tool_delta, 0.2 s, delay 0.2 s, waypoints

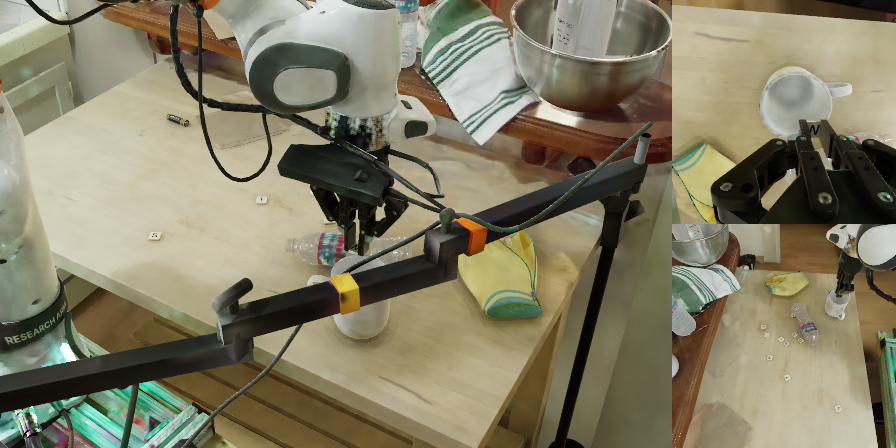R 26 673 854, -1 100 1, -88 -1 48, 17. Camera 811, 0 60 80, 100 0 0

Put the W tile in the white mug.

R512484504501500507483
